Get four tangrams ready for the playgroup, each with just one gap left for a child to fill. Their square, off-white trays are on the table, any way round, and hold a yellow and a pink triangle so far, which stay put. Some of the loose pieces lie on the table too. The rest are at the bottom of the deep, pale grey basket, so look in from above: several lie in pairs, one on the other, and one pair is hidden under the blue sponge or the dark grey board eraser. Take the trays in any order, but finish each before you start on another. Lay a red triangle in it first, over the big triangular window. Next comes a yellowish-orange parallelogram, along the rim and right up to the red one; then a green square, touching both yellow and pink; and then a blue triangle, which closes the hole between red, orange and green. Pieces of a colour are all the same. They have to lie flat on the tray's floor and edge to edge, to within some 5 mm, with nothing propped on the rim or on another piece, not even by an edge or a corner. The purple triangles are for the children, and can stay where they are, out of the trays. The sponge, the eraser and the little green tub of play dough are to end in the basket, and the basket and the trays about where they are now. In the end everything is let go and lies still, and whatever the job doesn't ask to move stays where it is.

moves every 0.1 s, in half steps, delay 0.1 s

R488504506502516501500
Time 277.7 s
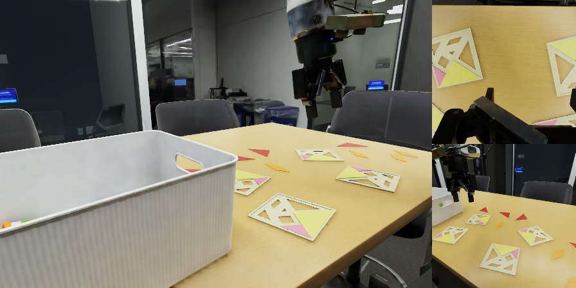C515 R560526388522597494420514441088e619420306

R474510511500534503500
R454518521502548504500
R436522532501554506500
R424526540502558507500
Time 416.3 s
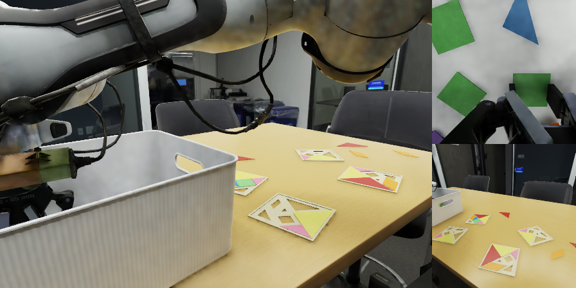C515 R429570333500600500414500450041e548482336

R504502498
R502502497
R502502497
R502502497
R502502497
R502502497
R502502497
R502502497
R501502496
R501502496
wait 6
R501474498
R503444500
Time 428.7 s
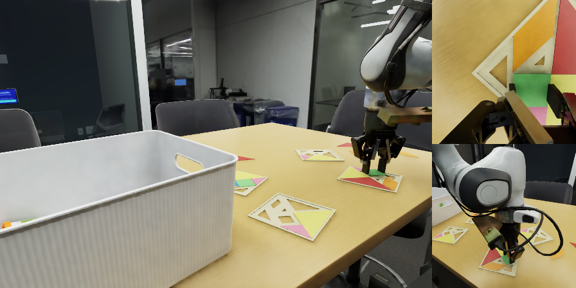C515 R607569416500600500400500492041e620424332

hold
hold
hold
R497502500
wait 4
R500502500500500500514
R500502500500500500509
R500502500500500500509
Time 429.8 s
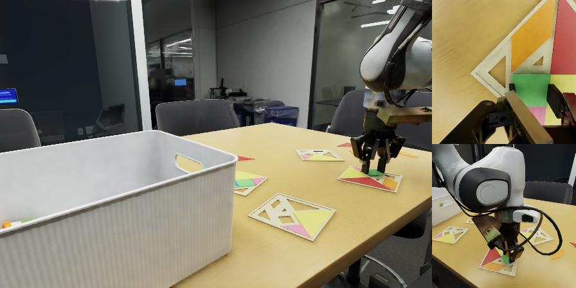C515 R607569416500600500400500492044e620424332

hold
R500502500500500500483
R500502500500500500483
R500502500500500500485
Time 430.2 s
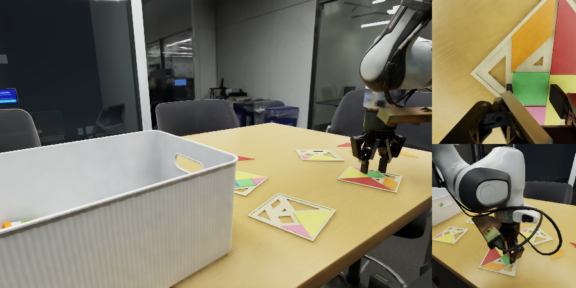C515 R607569416500600500400500492043e620424332

R499502502500500500495
R499488502500500500538
R499474502500500500538
R499444502500500500538
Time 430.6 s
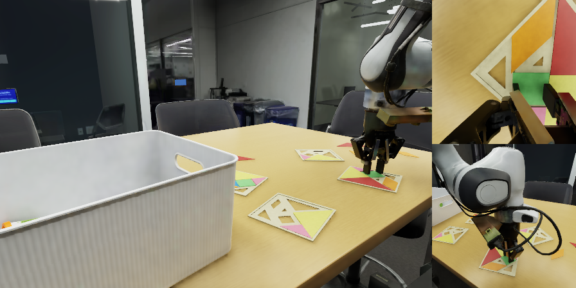C515 R607569416501600500400501492033e620424332

R499414502499500502531
R497422500499500502522
R497440500499496502514
R497466498499496502505
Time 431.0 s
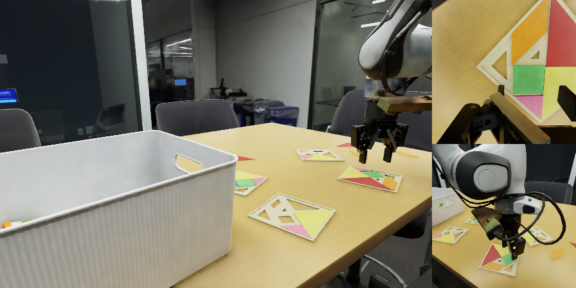C515 R607563417501600500400501494065e618422327

R495484496498496503500
R495490496496496505500
R495492496496496505500
R496492499
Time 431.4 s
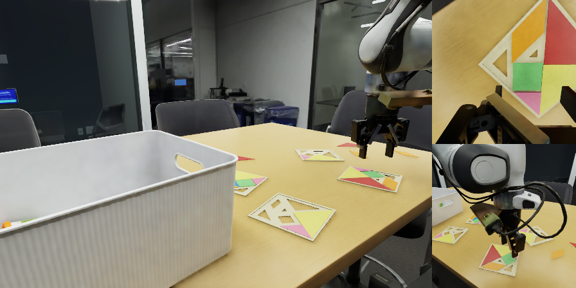C515 R607559416502600500400502493071e617422323

R498492503
R498492503
R500494503
hold
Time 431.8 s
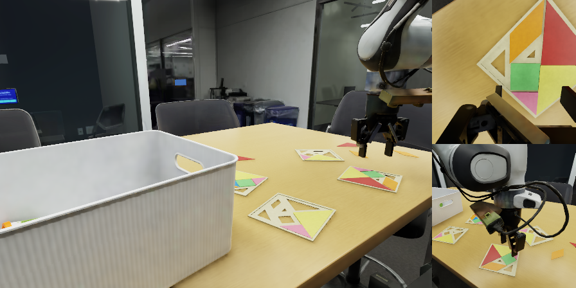C515 R607559416500600499400500492071e617422323

hold
hold
hold
R489492492500484500500
R475482483500466500500
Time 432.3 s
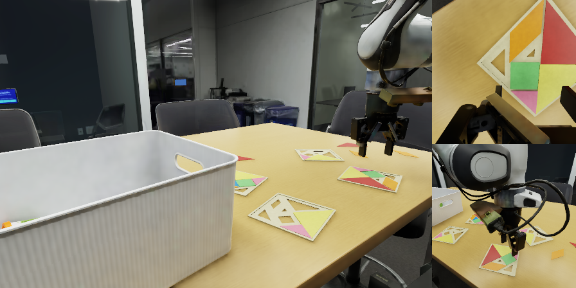C515 R607558416500600499400500491071e617422322

R453466472502454501500
R437454460503448500500
R429448451503446500500
R428448446504446498500
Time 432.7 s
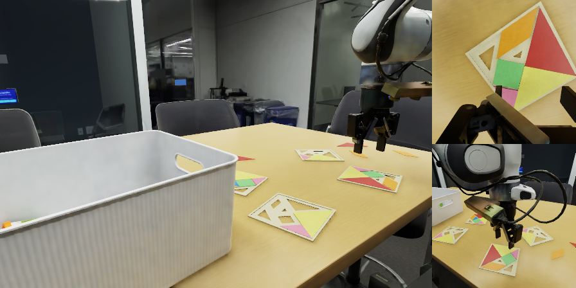C515 R600554414499600499405499469071e615421318

R454464455502462497500
R455468453502462497500
R452472454501458498500
R463480462503466500500
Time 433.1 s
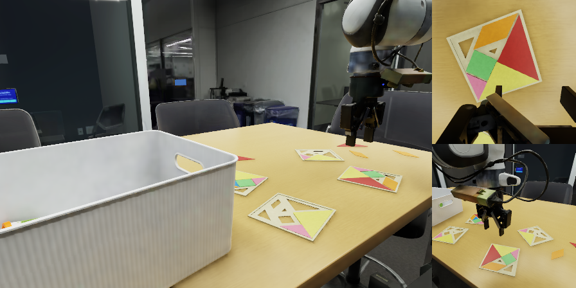C515 R591547409500600499413499450071e613421309

R455478461503464500500
R448476456503458500500
R461482463503466500500
R453480459503464500500
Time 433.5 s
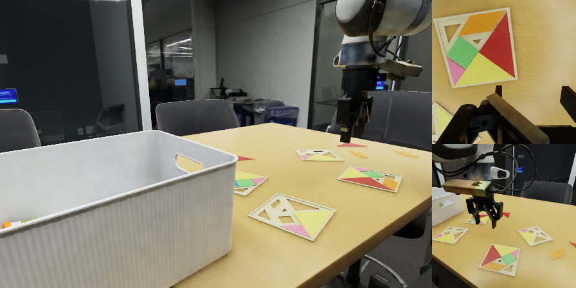C515 R582543403500600499427499432071e613421303

R448478456503458500500
R459484464503468500500
R452482461503464500500
R446480459503458500500
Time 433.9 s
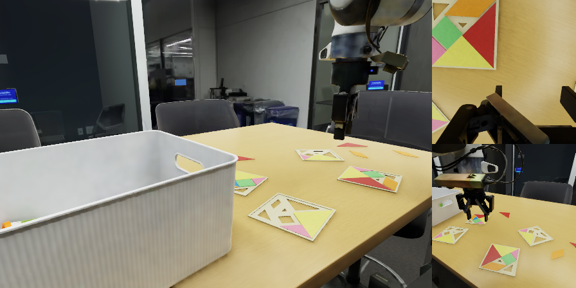C515 R574539397500600499441499419071e613422298

R459486469503468500500
R450484467503464500500
R442480464502460501500
R453484472502468501500
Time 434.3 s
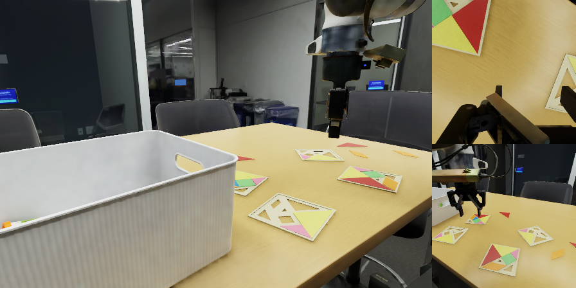C515 R567537392500600499455500410071e614422294

R443480469502464501500
R438478466502458501500
R449484474502466501500
R442482471502464501500
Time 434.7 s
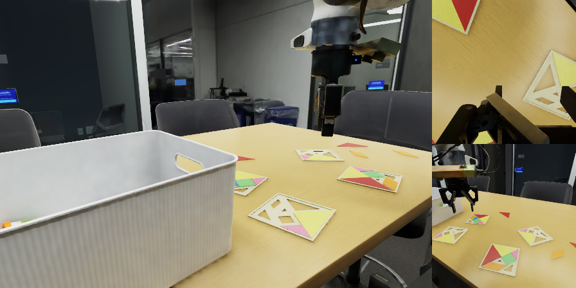C515 R559535387500600500474500403071e616422292

R437482467500460500500
R448486476500468500500
R439486471500464500500
R433486469499458502500
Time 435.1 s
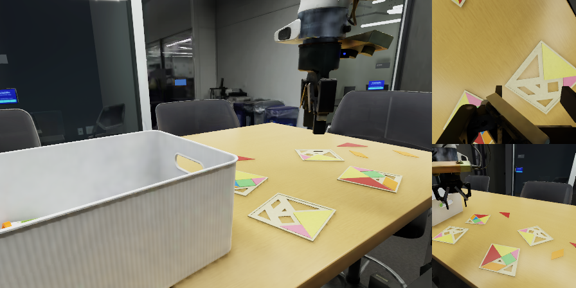C515 R549532381501600500495500400071e617422291

R445490476499466502500
R436492472499464502500
R427492470499458502500
R440496477497468500500
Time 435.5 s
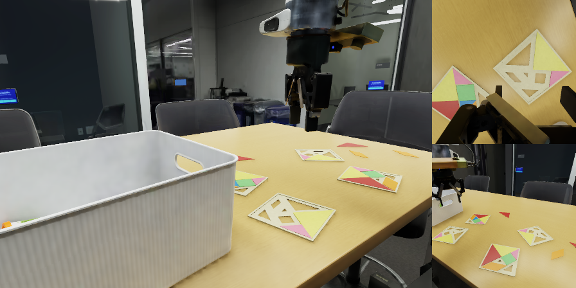C515 R542529375500600501515501401071e617422291

R432496474497464500500
R426496472497458500500
R439500481497466500500
R431500478498464499500
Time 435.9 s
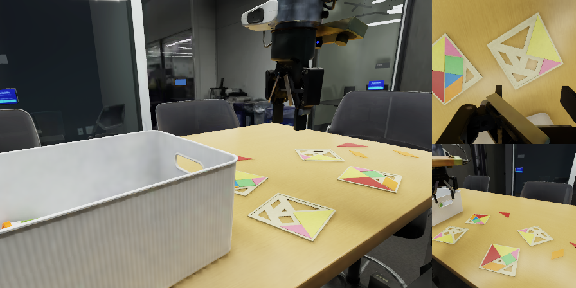C515 R534528370500600501531501405071e617422292

R427500474498458499500
R439502484498466499500
R435502480500462497500
R429502478500458497500
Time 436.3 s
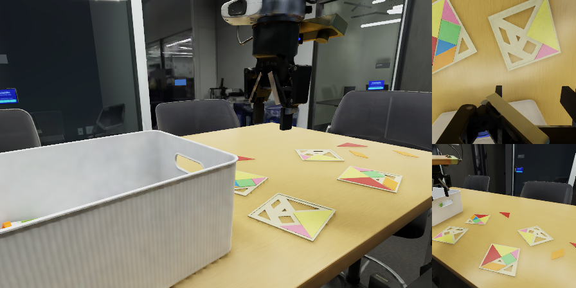C515 R524526364499600500551500414071e616422296

R441502485501466498500
R432502481501462498500
R424504478501458498500
R438504486501466498500
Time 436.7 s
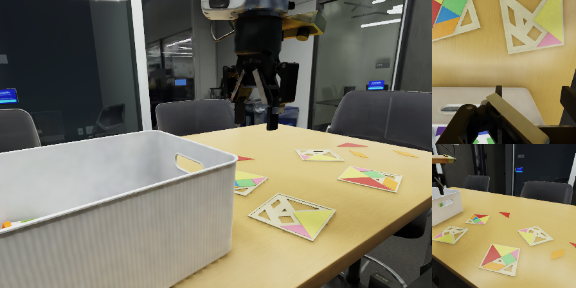C515 R516525359499600500566501425071e613421299

R430506480498462499500
R423506476498456499500
R436508484498466499500
R427510480500462497500
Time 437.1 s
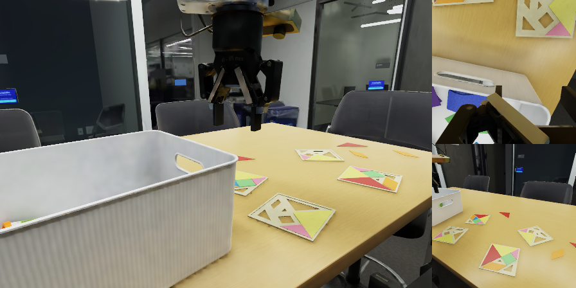C515 R507525354499600500580501440071e610421304

R420510477501458498500
R432510484500466500500
R424512478498462499500
R419514474498458499500
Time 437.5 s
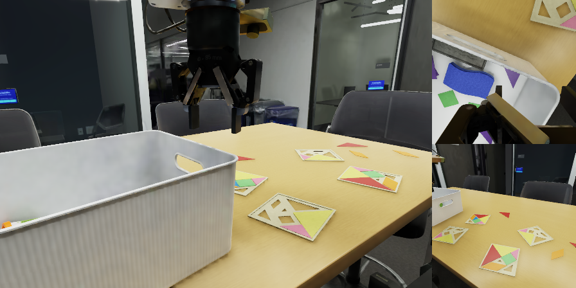C515 R498525348500600500590500456071e606422309

R432514484498466499500
R424516478498462499500
R417518474500458500500
R429518481500466500500
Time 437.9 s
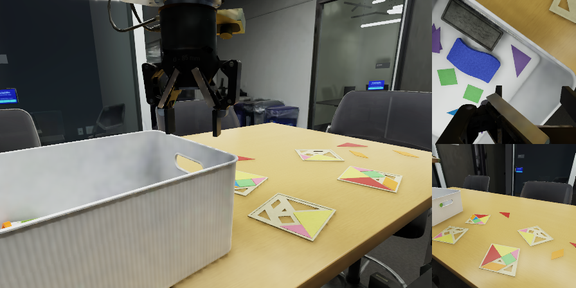C515 R490525344500600500597500474071e602423315

R421522475498462499500
R416524472498458499500
R427522480497466500500e441530551
R419526474497464500500
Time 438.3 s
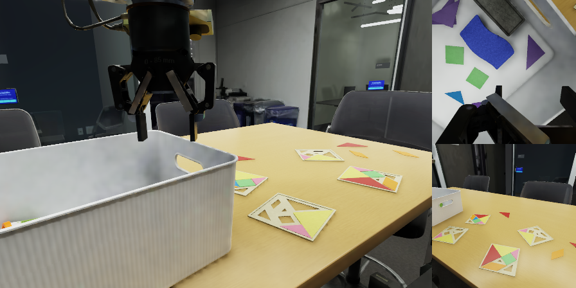C515 R482526338500600500600500494071e596426321

R415530473500458500500
R429528484500466500500
R423536479500462500500
R417540477500458500500
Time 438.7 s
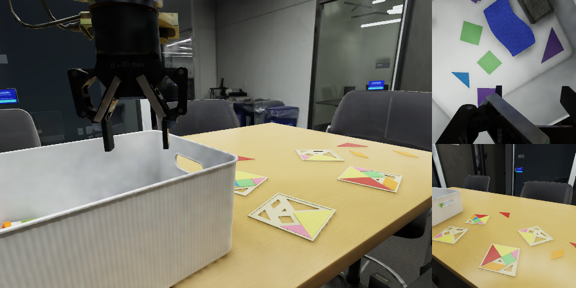C515 R473527333500600500599500513071e589429326

R429536484500466500500
R423544476500464500500
R417550474500458500500
R429544481500466500500
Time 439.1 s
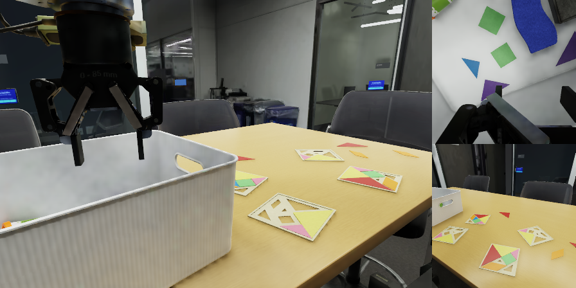C515 R466530329500600500596500529071e583433329

R423554476500464500500
R419562474500458500500
R432556481500466500500
R431568478500464500500
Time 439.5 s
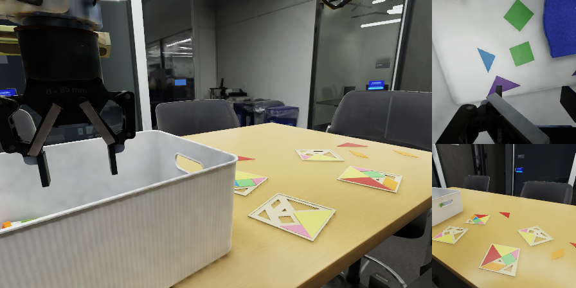C515 R457535324500600499587501550071e574440332

R429578478501458498500
R440568487503466500500
R441580485502462501500
R442592486502458501500
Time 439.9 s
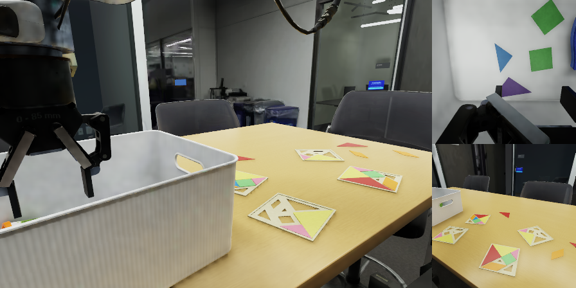C515 R451542320500600499576501566071e567447334

R453578492502466501500
R458588493502480501500
R462592497503490502500
R466586499503496502500
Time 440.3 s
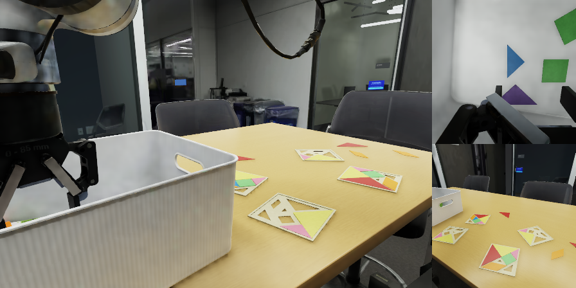C515 R447550319502600498565500576071e562454335

R467582497504498505500
R470576497504498505500
R473568499504498505500
R476562499504500505500
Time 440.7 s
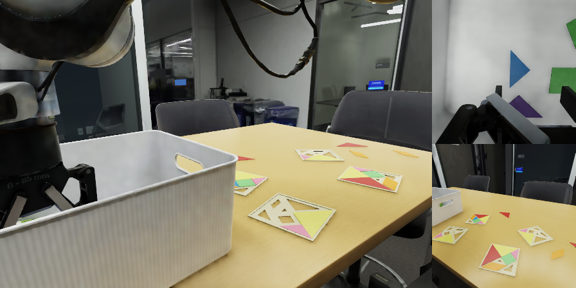C515 R446558318503600498564500577071e559458336

R476556499504500505500
R476552499504500505500
R476550499504500505500
R476550499505500506500
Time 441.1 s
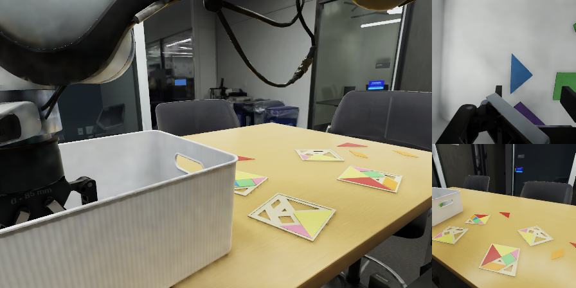C515 R446563318503600498564500577071e558460336

R476550499505500506500
R478546499505500506500
R480540497504500505500
R480536497504500505500
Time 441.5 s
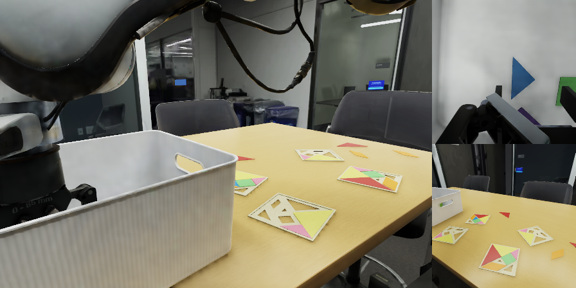C515 R446566318503600498563500577071e557461336

R481532498504502505500
R478530499504502505500
R478530499504502505500
R484528498
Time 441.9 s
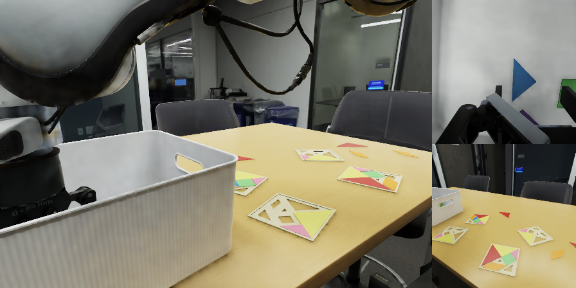C515 R445567319502600498563500578071e556462336

R488520496
R493510500
R496500502
R498494503
